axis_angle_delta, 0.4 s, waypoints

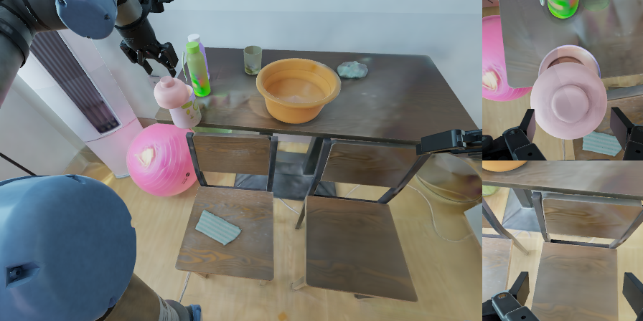R 369 -358 580, 49 1 -87, 2 -100 0, 87. L 653 286 566, 26 -5 -96, -18 -98 0, 72. Camera 88 -4 914, 59 8 -81, 7 -100 -4

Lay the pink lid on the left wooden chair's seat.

left position: 1.0 0.0 -3.0; rotation: -0.04 0.91 -0.41 0.1; gripper: 6.9
